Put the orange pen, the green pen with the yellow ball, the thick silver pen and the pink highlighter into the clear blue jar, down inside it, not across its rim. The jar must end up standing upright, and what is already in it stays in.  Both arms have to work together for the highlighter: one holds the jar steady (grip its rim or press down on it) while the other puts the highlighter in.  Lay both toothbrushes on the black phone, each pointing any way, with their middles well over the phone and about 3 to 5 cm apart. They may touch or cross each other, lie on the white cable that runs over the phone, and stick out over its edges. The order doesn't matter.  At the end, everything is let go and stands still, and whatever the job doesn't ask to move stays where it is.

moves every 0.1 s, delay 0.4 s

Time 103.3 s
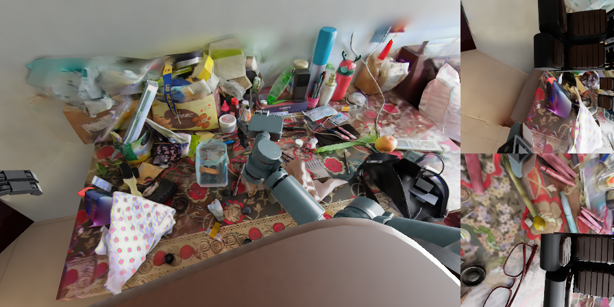C549 R526649401495600500438497422129e560619296 L382606304483596520548490587114e380612244 E478549

R500486500500500501489
R499490500
R499496500
hold
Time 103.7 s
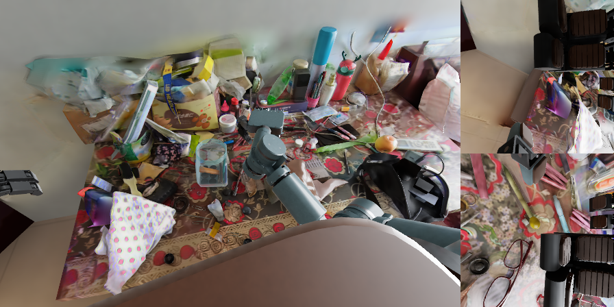C549 R526644401495600500438497422082e559618295 L382606304483596520548490587114e380612244 E478549

hold
hold
R499501500500498500500e501501499
R496502499499494500500e505504496
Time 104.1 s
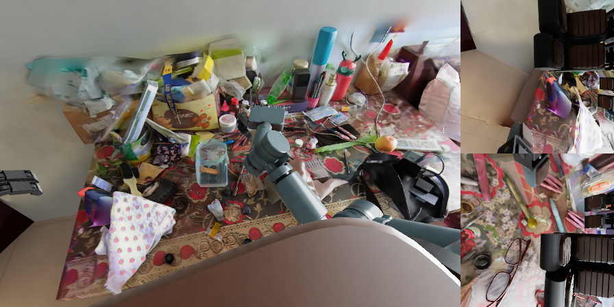C549 R526641401494600500438497422072e559618295 L382606304483596520548490587114e380612244 E478549

R493502497499489500500e510508493
R492496498502485500500e515511489
R495487498506484500500e518512487
R500477498509485500500e520512485
R506468498513487500500e519511485
R509464498515490500500e518510486
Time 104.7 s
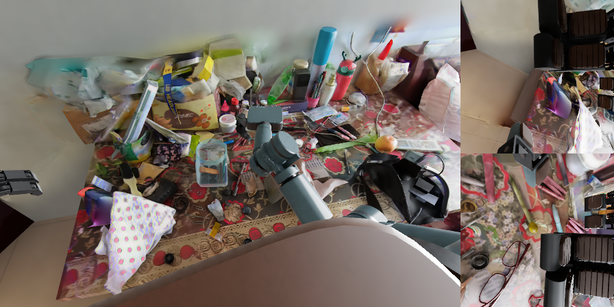C549 R523640400495600499448496414072e561620292 L382606304483596520548490587114e380612244 E478549

R510469498513494499500e514507489
R508480499508497499500e508504494
R504491499503499499500e503502497
R501498500
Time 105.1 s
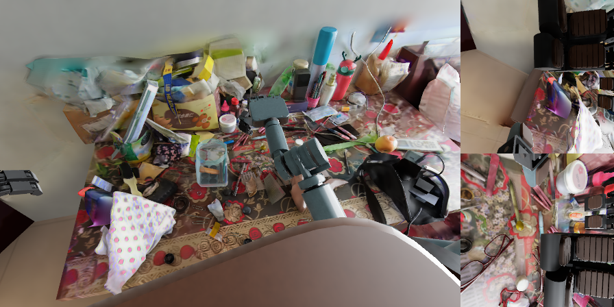C549 R523629399495599513468511406072e569625286 L382606304483596520548490587114e380612245 E478549

hold
hold
hold
hold
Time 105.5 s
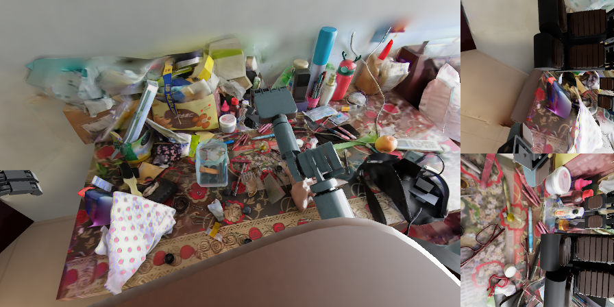C549 R525622399496597523472521406072e572626284 L382606304483596520548490587114e380612245 E478549

R501498501501499500500e503501501
R501496505504498500500e505501503
R502493510507498500500e506501505
R502491513509496499500e508501507
R501490513510494498500e510501509
R499490513511492497500e512501510
R496492512512489495500e513501512
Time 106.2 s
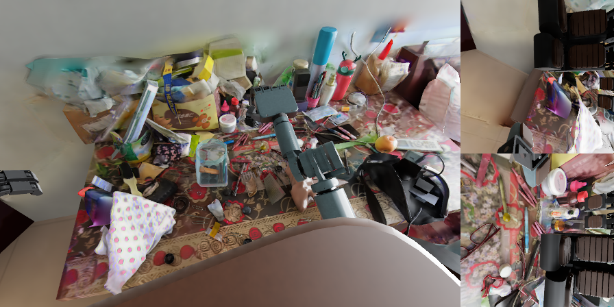C549 R525620400495596527474524407072e573627285 L382606304483596520548490587114e380612245 E478549

R494498508510486495500e514501512
R493505504509484493500e516500513
R493513500506483491500e517500513
R494520496502482491500e517499513
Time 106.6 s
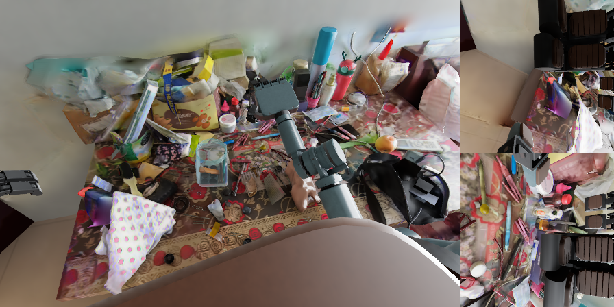C549 R524616405493591541486540409072e578627288 L382606304483596520548490587114e380612245 E478549

R497527492500482489500e516498512
R501533489497482489500e516498512
R506536487495484489500e515498511
R509536486493486490500e514498509
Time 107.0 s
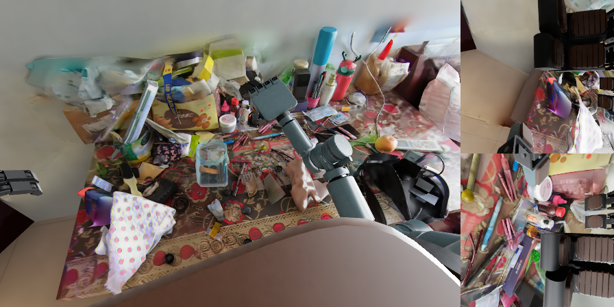C549 R520619406491587548513549414072e584627294 L382606304483596520548490587114e380612245 E478549

R511534486492488491500e512498508
R512529488493491492500e510498507
R510521490495493494500e507499505
R507512494497496497500e504499503
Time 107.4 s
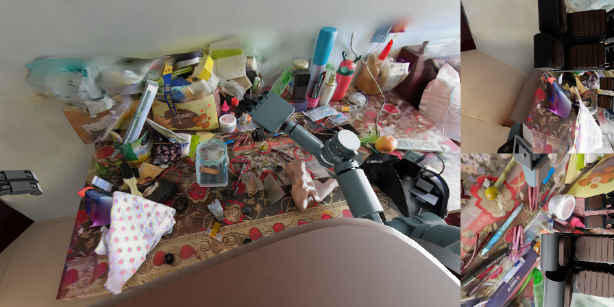C549 R521634400493591540542539418072e591626298 L382606304483596520548490587114e380612245 E478549

R503504499e501500501
hold
hold
hold
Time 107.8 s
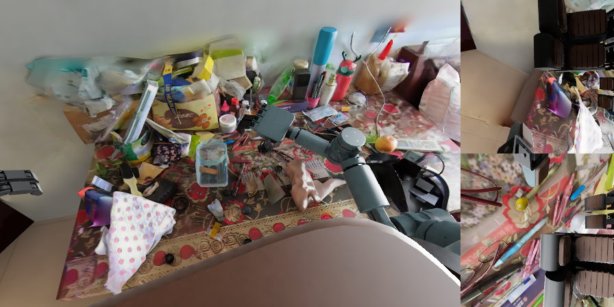C549 R525644395497595530556527422072e594625301 L382606304483596520548490587114e380612245 E478549

hold
R499506499499500501460
R498512499497501502460
R498514499496501502495
R498514498496501502500
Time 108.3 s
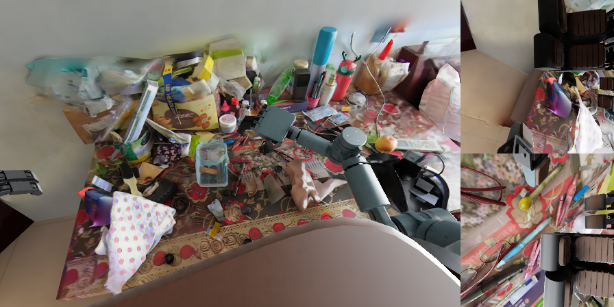C549 R525645395498596530557526422072e595625301 L382606304483596520548490587114e380612245 E478549

R499514498496501502500
R498513499497501502500
R499513500
R500514500
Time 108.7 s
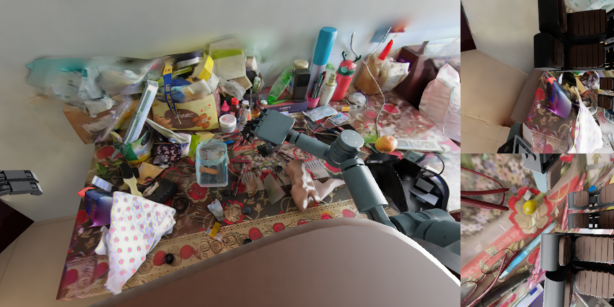C549 R525650395496597526555524420029e594625301 L382606304483596520548490587114e380612245 E478549

R500510500
R500506500
R500505500
R499505500500500500494
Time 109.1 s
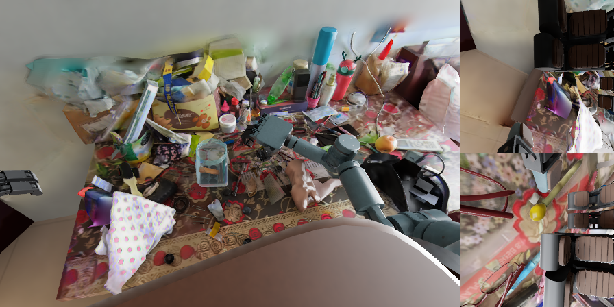C549 R525655394494597523554522419029e593625301 L382606304483596520548490587114e380612245 E478549

R498504500500500500494
R498503500500500500490
R498503500500500500493
R497503502500500500494
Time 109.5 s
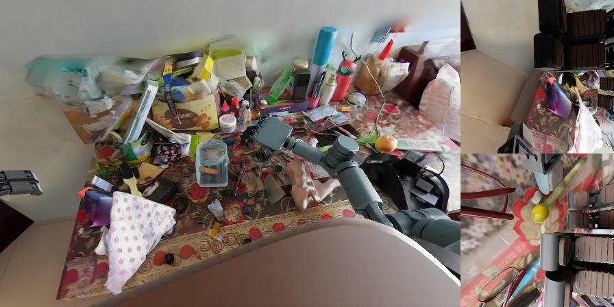C549 R524657395493597523554523419026e592624302 L382606304483596520548490587114e380612245 E478549

R496502504
R498501502
hold
R500495500
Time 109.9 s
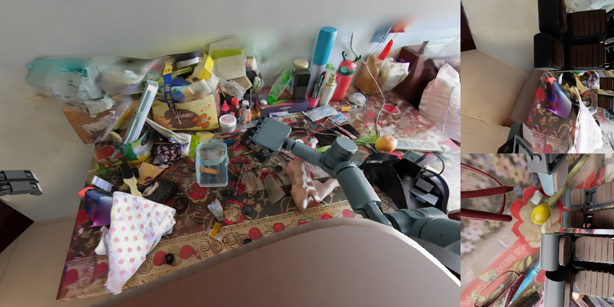C549 R523658395493597523553523419011e591624303 L382606304483596520548490587114e380612245 E478549

R500489500
R500487500
R500487500
R500487500
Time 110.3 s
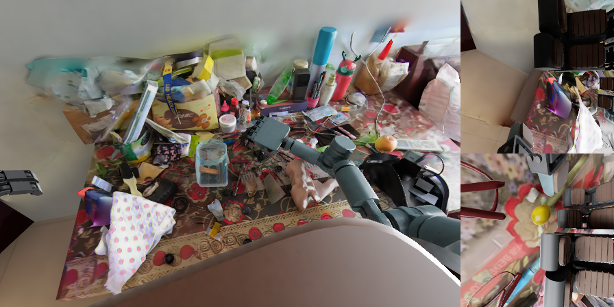C549 R523658396493597523554523419007e591623304 L382606304483596520548490587114e380612245 E478549

R501486500
R501492501
R500492501
R500488500
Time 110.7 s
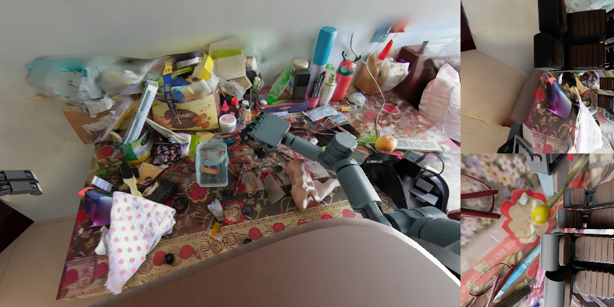C549 R522653395493597522554523419007e591624302 L382606304483596520548490587114e380612245 E478549

R500487500
R500486500
R500486500
R500486500
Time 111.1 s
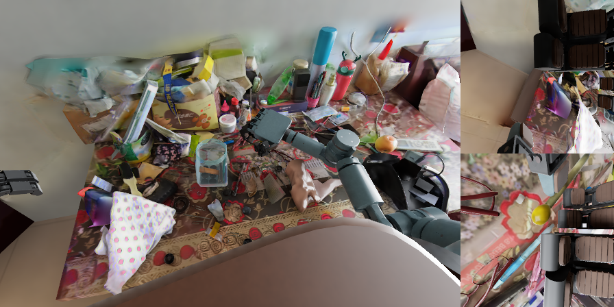C549 R522648395493597522554522419007e592624302 L382606304483596520548490587114e380612245 E478549

R500492500
R500492501
R501488501
R501486500
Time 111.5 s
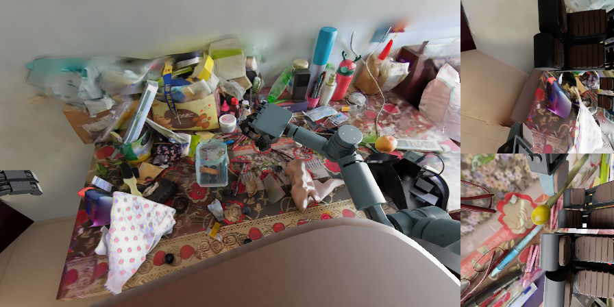C549 R522642395493597522554522419007e593624302 L382606304483596520548490587114e380612245 E478549

R500486500
R500486500
R500486500
R500492501
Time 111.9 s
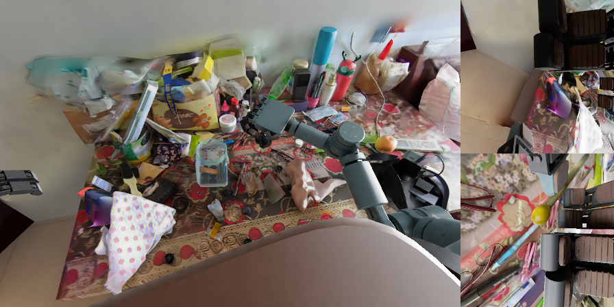C549 R522637395493597522554522419007e593624302 L382606304483596520548490587114e380612245 E478549

R500497501
hold
hold
hold
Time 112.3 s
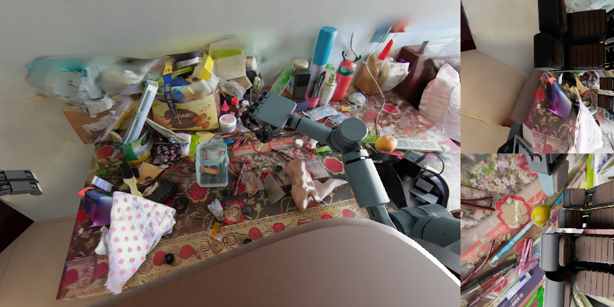C549 R522633395493597522554522419007e593624303 L382606304483596520548490587114e380612245 E478549

R492494498503497498500e498498504
R473477491512488493500e493494514
R453458481524478488500e487487526
R443446472533472484500e483480534
R444444466538470481500e481474537
R452449464541471480500e481470537
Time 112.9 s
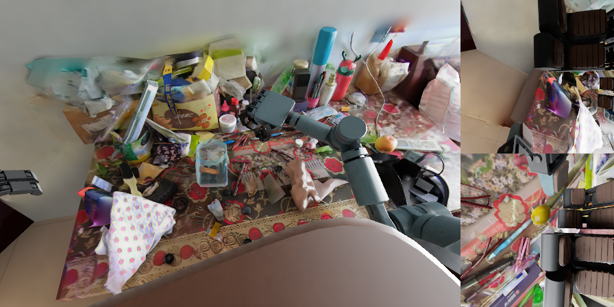C549 R519630394496596527558524422007e592623305 L382606304483596520548490587114e380612245 E478549

R464459468539474481500e484470533
R477472476531480484500e488474525
R489484487518488491500e493483515
R496493496506496497500e497493506
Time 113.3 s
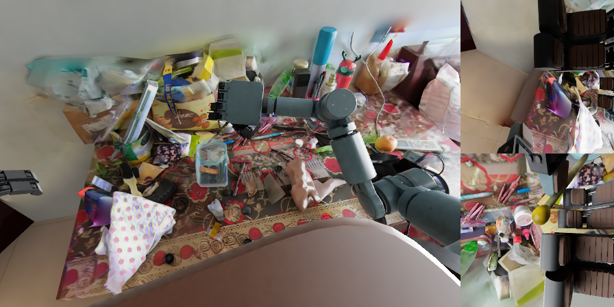C549 R497609382499572569590531469007e586615319 L382606304483596520548490587114e380612245 E478549

hold
hold
hold
hold
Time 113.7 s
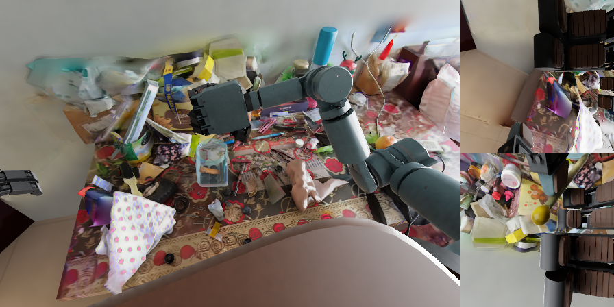C549 R488599374490543590598517503007e582606328 L382606304483596520548490587114e380612245 E478549

R500506500
R500512500
R500515500
R500515500
R501515500e496509491
R501515500e495509490
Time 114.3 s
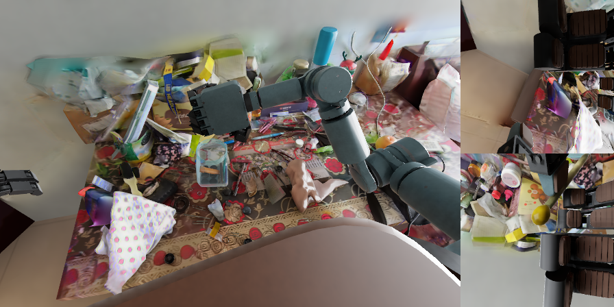C549 R488600374489542590598517504007e582606328 L382606304483596520548490587114e380612245 E478549

R497514496
R495513494
R495512493
R496512493
